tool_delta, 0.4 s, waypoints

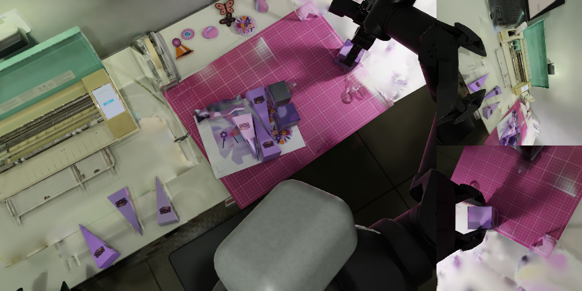R 422 1103 535, 0 100 0, 49 0 87, 61. L -399 901 -127, -12 61 78, 99 1 15, 92. Camera 1140, 0 98 21, 100 0 0

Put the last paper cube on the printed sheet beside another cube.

R500500500500500500495
